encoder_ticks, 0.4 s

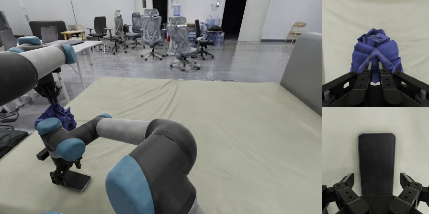R joints -119 -36 56 -109 -90 -19, 282 462 41, 1 0 -100, 98 -18 0, 85. L joints -161 -74 80 -96 -90 13, 526 639 289, 0 0 -100, 11 -99 0, 10. Camera -143 6 692, 85 9 -52, 11 -99 0
691,1634,2684,802,1021,1834,85,221,1201,2959,957,1024,2195,10

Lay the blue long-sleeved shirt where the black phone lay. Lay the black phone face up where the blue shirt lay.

689,1631,2685,802,1022,1834,85,221,1201,2959,957,1024,2195,0
